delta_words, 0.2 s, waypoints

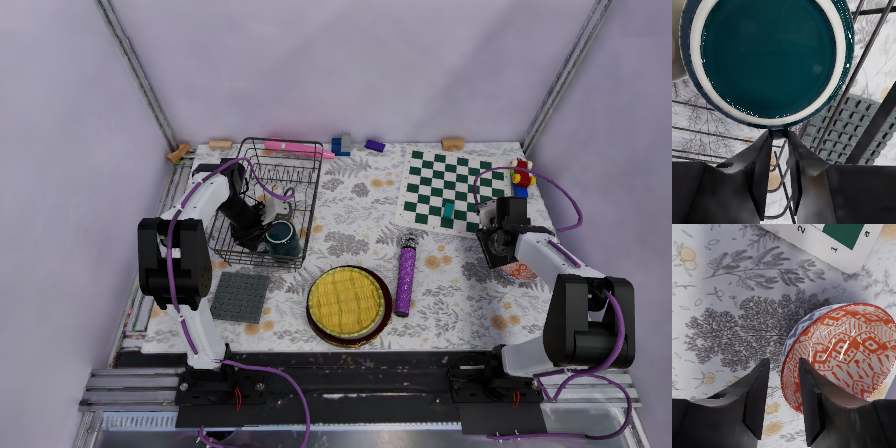R 414 859 483, 18 87 46, 94 -29 18, 28. L -210 832 513, 40 92 -2, 21 -12 -97, 13. Camera 917, 0 82 57, 100 0 0

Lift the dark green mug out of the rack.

R up 10 tipnear 1 L up 2 near 2 tipaway 0 close 13
